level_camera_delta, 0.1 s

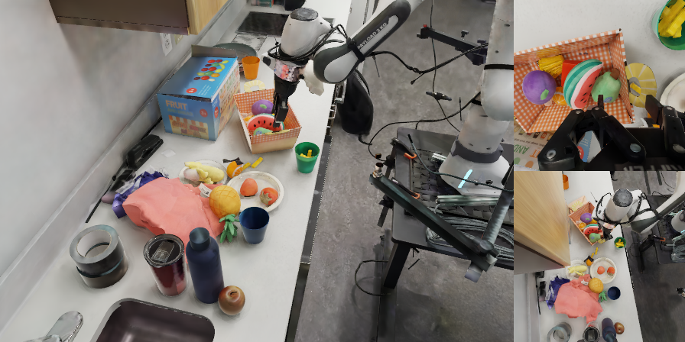R 54 703 994, -18 98 9, 3 9 -100, 61. Camera 850, -1 68 73, 100 1 0

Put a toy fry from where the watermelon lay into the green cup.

R472487460499446488493
